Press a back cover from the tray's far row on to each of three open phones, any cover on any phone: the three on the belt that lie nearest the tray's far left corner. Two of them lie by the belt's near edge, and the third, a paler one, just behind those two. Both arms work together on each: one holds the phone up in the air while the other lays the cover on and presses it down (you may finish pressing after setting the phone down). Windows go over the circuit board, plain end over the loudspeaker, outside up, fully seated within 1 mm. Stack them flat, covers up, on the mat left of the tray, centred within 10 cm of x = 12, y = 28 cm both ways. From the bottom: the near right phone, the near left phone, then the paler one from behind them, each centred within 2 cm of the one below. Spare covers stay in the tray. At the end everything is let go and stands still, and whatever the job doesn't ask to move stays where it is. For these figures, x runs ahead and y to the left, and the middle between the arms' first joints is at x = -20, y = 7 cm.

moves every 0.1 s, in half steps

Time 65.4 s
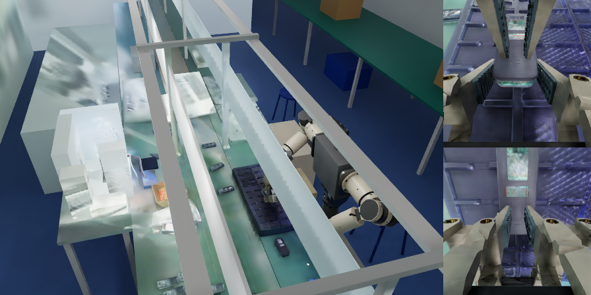C537 R575916680500600498597500526016e588871733 L576921678481571568597500526045e629879574

R500512502
R500512502
R500510502
R500512502
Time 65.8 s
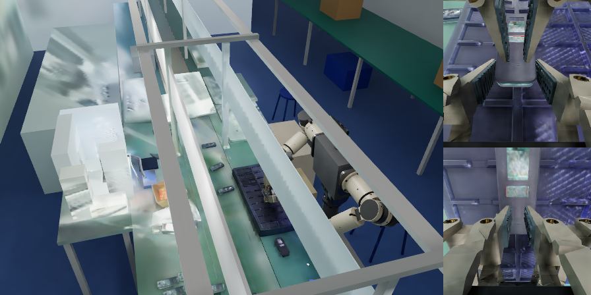C537 R575917680500600498597500526016e588872734 L576921678481571568597500526046e629879574

R500514502
R500510502
R499508504
R499496504
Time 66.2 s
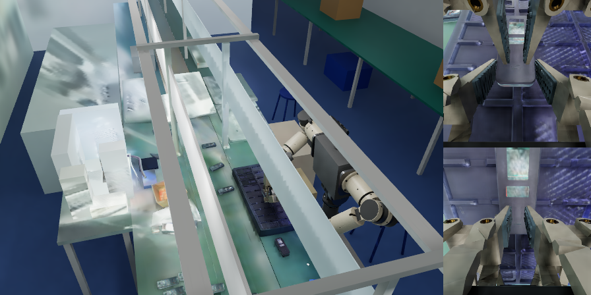C537 R575918680500600498597500526016e589872734 L576921678481571568597500526046e629879574

R499484504
R499478506502500500517
R498478508500500500517
R498478508500500500530
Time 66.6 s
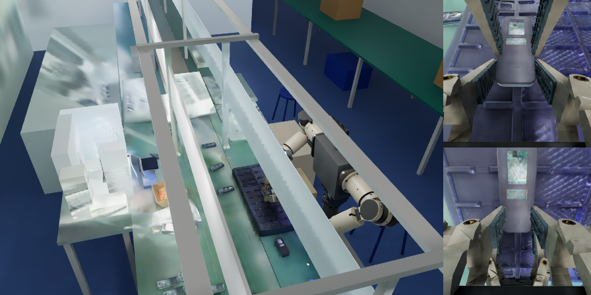C537 R575914682500600499597500526034e588871733 L576920678481570569597501526045e629879574

R496480509500500500520
R497488505500500500512
hold
hold
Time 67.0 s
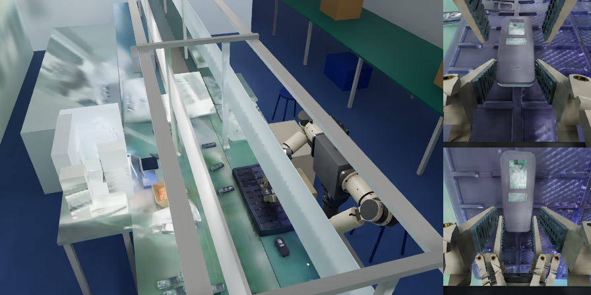C537 R574912683500600499597500526051e587870734 L576920678481570569597501526045e629879574

hold
L499502496e500502498
L498500481503498497490e506510491
L497498460504498493490e513518481
L496500441507498489490e517524473
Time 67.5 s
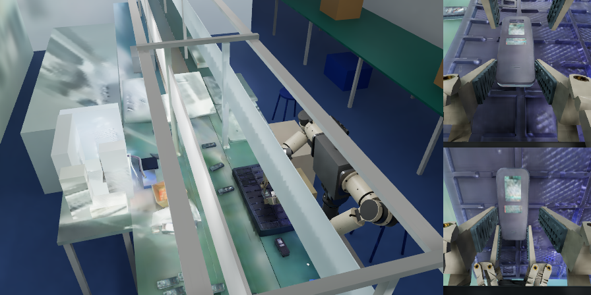C537 R574912683500600499597500526051e587870734 L575920672483569570596496527045e631882571

L494498424509496490490e525532465
L493498404509494490490e532538460
L494498388510494492490e538540456
L500500374510494494490e544540453
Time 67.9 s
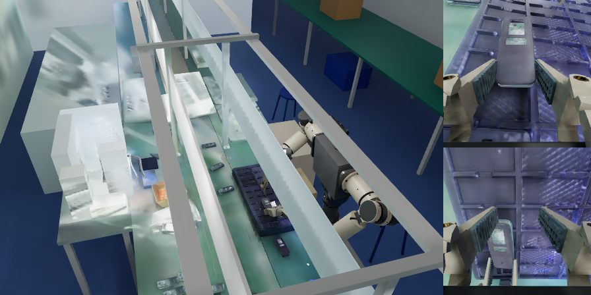C537 R574912683500600499597500526051e587870734 L574919650485566574595488530045e639890562

L504502363509494498490e549538452
L511502354507494504490e553536453
L520504350503494505490e556532456
L528504352501494506490e553526459
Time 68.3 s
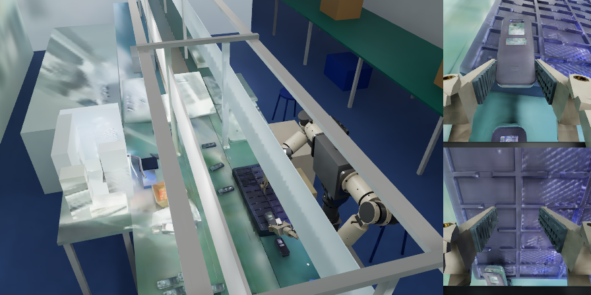C537 R574912683500600499597500526051e587870734 L577920618481562576594489533045e650897553

L534504360498496510490e553522461
L539506372495496511490e549518467
L539506390493496511490e546514472
L536504412492498508490e536510478
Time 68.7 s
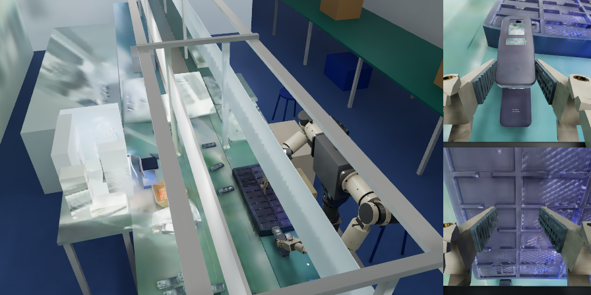C537 R574912683500600499597500526051e587870734 L585921592474564573594498535045e660901546

L528502435492500506490e525506483
L517500463e514504491
L505500487e507502498
hold
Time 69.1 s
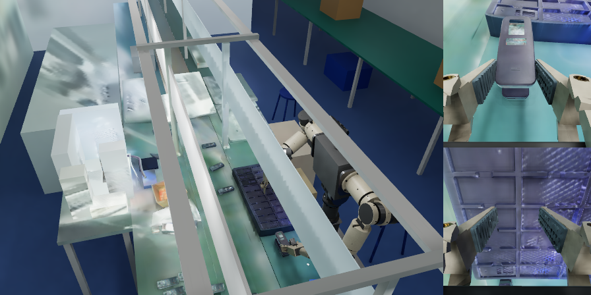C537 R574912683500600499597500526051e587870734 L588921586473565571594501535045e662901544

hold
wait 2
L500508498
L501516496
L503518497
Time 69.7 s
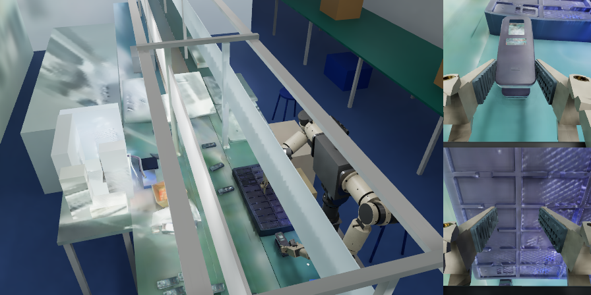C537 R574912683500600499597500526051e587870734 L589923585473565571594501535045e663902544

L501518496500500502490
L501520494
L501520494500502500490
L501516496
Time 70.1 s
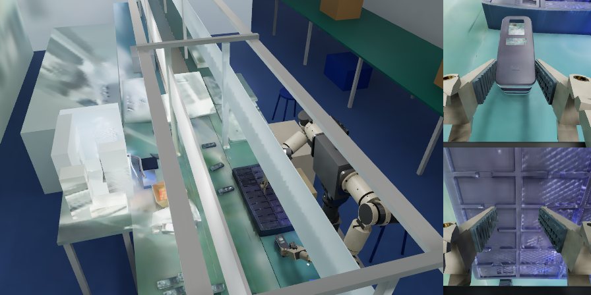C537 R574912683500600499597500526051e587870734 L589927584473565571594502534045e665903544

L500510500
L500510500
L500510500
L502510500e501504515
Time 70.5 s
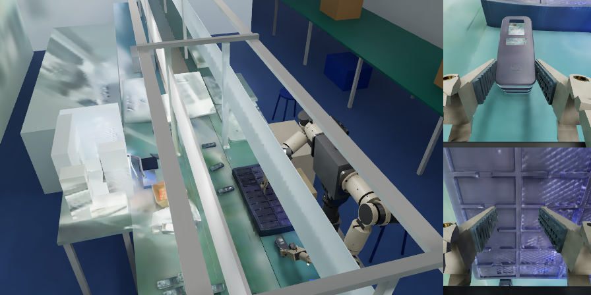C537 R574912683500600499597500526051e587870734 L589929584473565571594502534045e666903544

L502510500e501504515
L500506500
hold
L500500500500500500514
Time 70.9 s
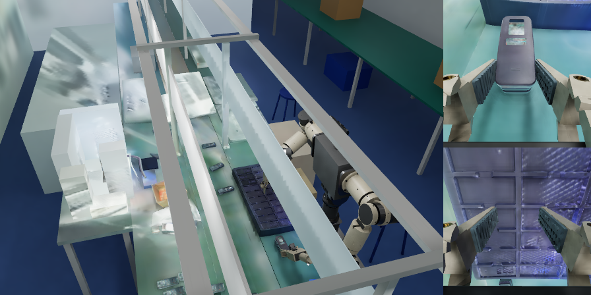C537 R574912683500600499597500526051e587870734 L589930584473565571594502534046e666903546

L500500500500500500513
L500500500500500500510
hold
hold
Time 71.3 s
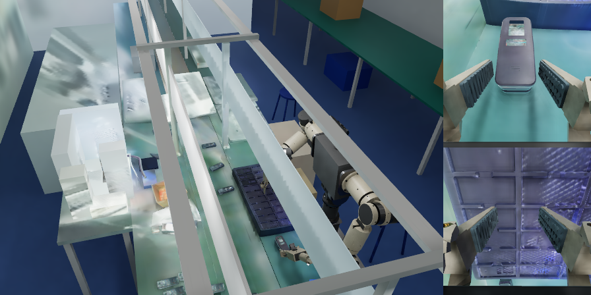C537 R574912683500600499597500526051e587870734 L589930584473565571594502534057e666903546

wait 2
L500492500
L500484500
L498482500
L498482500
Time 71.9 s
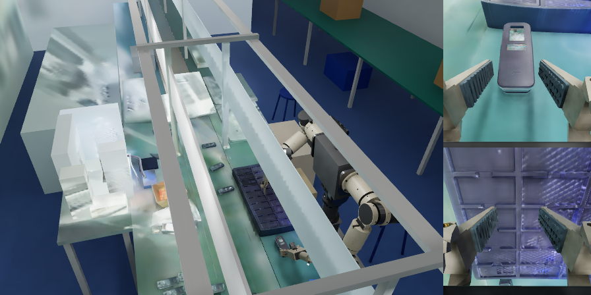C537 R574912683500600499597500526051e587870734 L589927584473565571594502534057e664903545

L500480500
L500480500
L500488500
hold
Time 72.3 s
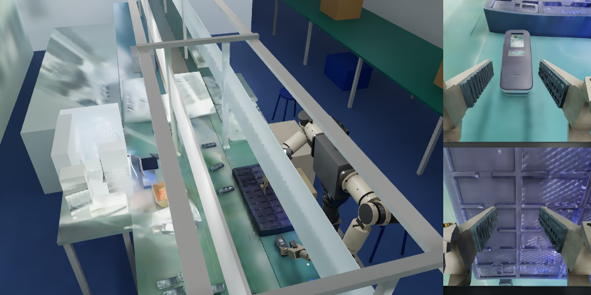C537 R574912683500600499597500526051e587870734 L589924584473565571594502534057e663902545

hold
hold
L498498510500500500472
L493498519500502500472
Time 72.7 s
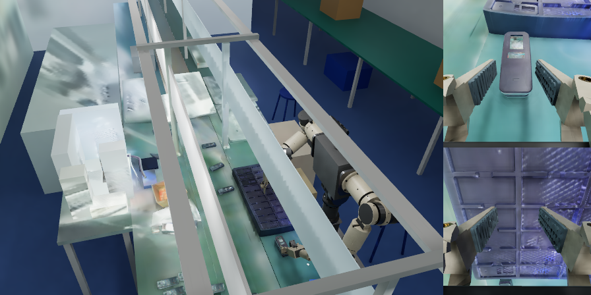C537 R574912683500600499597500526051e587870734 L589924585473565571594502534041e663902546

L493498521500502498480
L493496521
L493496521
L493496521500502500500
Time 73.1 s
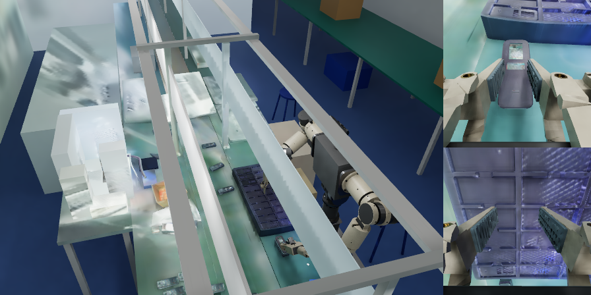C537 R574912683500600499597500526051e587870734 L587923589474565572594501533029e661902548

L493498521
L491502520
L493506521
L493510519
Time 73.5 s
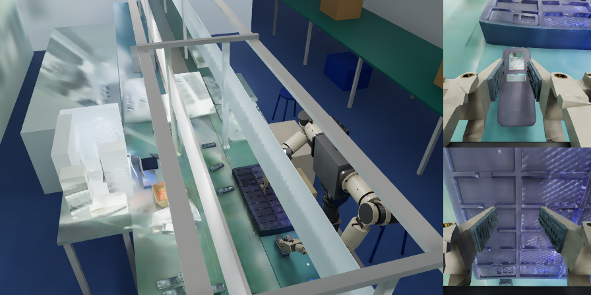C537 R574912683500600499597500526051e587870734 L585923594475565572595501532029e660902550

L498510510e494500517
L500508502e497500514
L500506502
L500508500
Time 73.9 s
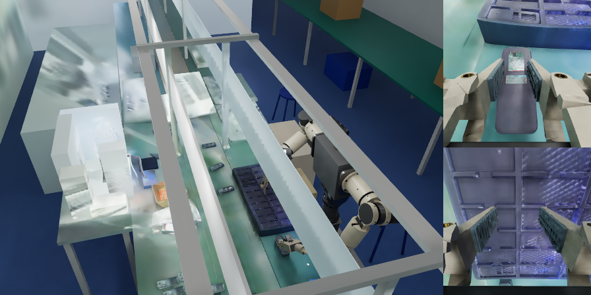C537 R574912683500600499597500526051e587870734 L585925595475565572595501532029e660902553

L500506500
hold
L500504500
L500504500
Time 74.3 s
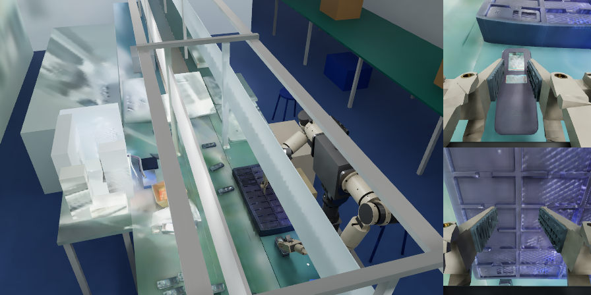C537 R574912683500600499597500526051e587870734 L585926595475565572595501532029e660902553

hold
L500504500
hold
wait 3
L500490498
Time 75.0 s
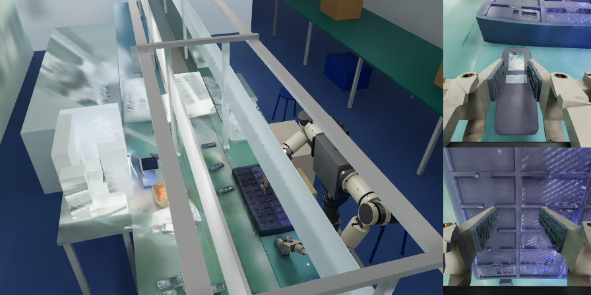C537 R574912683500600499597500526051e587870734 L585926595475565572595501532029e660902553

L500480498
L500478498500502500505
L500478498500502500505e484492506
L501476496500500500507e486494509
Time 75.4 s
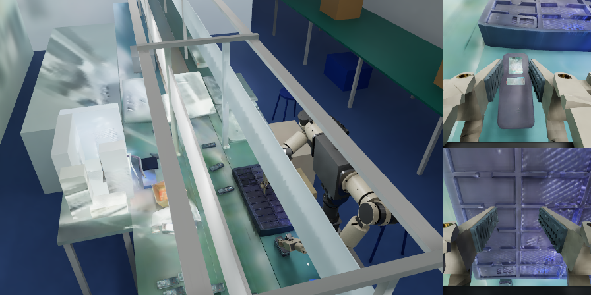C537 R574912683500600499597500526051e587870734 L585921595476565572595500532033e657901553

L501476494
L502478492500500500506
L502478492
L500476492500500500506
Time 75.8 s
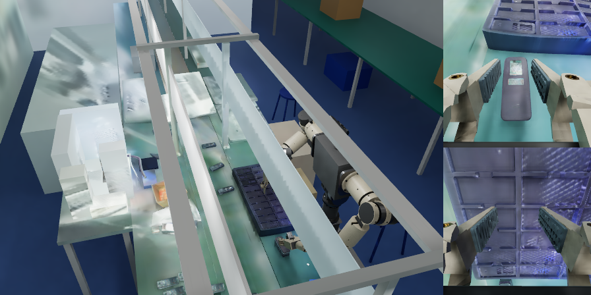C537 R574912683500600499597500526051e587870734 L586917593476565572595500532039e655900552

L500476492
L501478494500500500505
L501478494
L501488496
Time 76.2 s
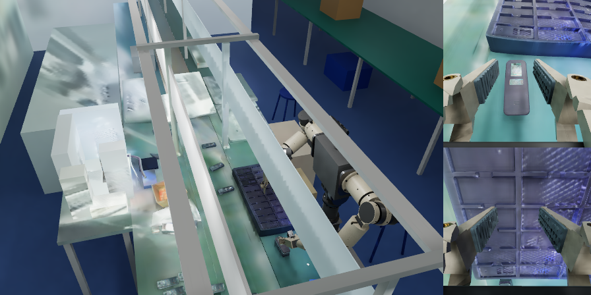C537 R574912683500600499597500526051e587870734 L586912592476565572595500532044e653898551

Le498500510
Le497500512
hold
hold
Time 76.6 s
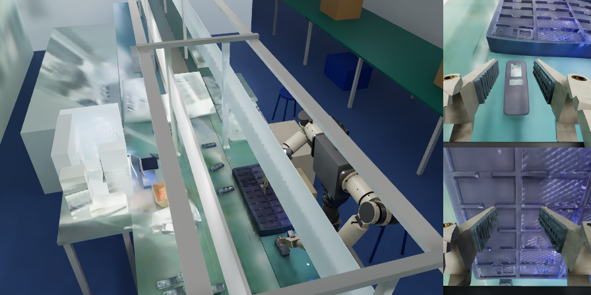C537 R574912683500600499597500526051e587870734 L586912592476565572595500532044e653898552

hold
hold
hold
hold
